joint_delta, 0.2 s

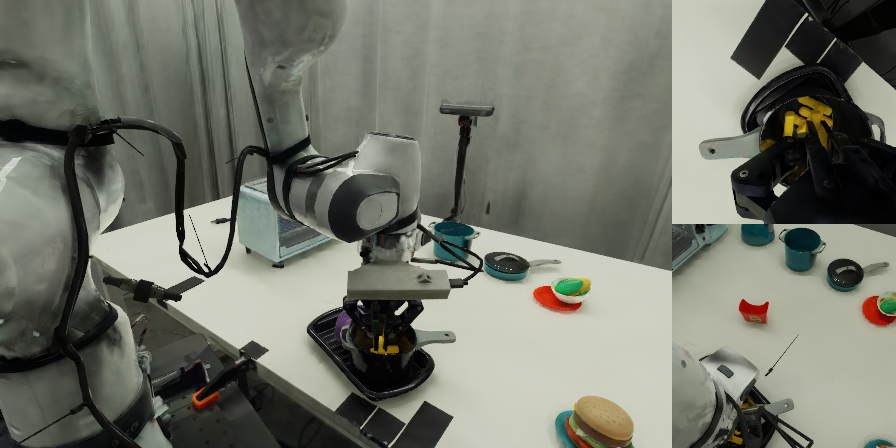R joints -26 8 20 -156 -8 164 -48, 399 -24 78, 0 0 -100, -77 64 0, 10. Camera 26 -385 496, 57 73 -37, 79 -61 0

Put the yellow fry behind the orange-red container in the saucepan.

R499499501496500501499490
